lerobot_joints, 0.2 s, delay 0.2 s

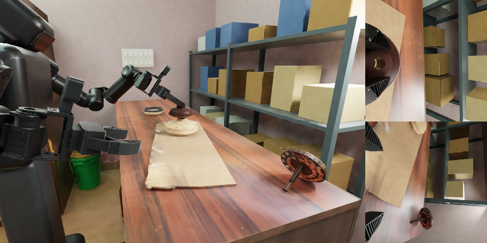R joints 24 -8 -47 -160 -25 62 38, 367 -336 166, 92 25 -29, 26 -97 -2, 94. L joints -51 23 -24 -96 80 67 58, 659 144 158, 82 -8 -57, -9 -100 0, 47. Camera 313 -832 352, 33 91 -27, 94 -34 -1
{"right_j1.pos": 24.2, "right_j2.pos": -7.5, "right_j3.pos": -47.1, "right_j4.pos": -160.0, "right_j5.pos": -25.5, "right_j6.pos": 62.2, "right_j7.pos": 38.3, "right_grip.pos": 100, "left_j1.pos": -51.0, "left_j2.pos": 22.6, "left_j3.pos": -23.7, "left_j4.pos": -96.1, "left_j5.pos": 80.3, "left_j6.pos": 66.6, "left_j7.pos": 57.6, "left_grip.pos": 49}

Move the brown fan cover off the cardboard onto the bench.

{"right_j1.pos": 24.2, "right_j2.pos": -7.5, "right_j3.pos": -47.1, "right_j4.pos": -160.0, "right_j5.pos": -25.5, "right_j6.pos": 62.2, "right_j7.pos": 38.3, "right_grip.pos": 80, "left_j1.pos": -48.4, "left_j2.pos": 26.7, "left_j3.pos": -21.0, "left_j4.pos": -100.1, "left_j5.pos": 83.0, "left_j6.pos": 67.9, "left_j7.pos": 56.8, "left_grip.pos": 2}
